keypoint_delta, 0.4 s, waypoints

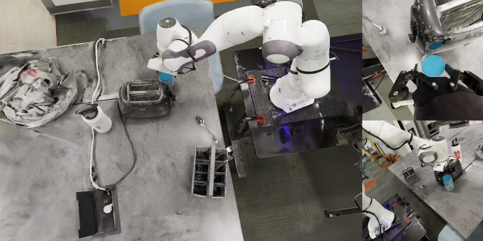R -71 1302 589, -6 98 -19, -96 0 30, 88. Camera 1423, 0 97 26, 100 0 0

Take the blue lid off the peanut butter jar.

R496503503500500499499499499
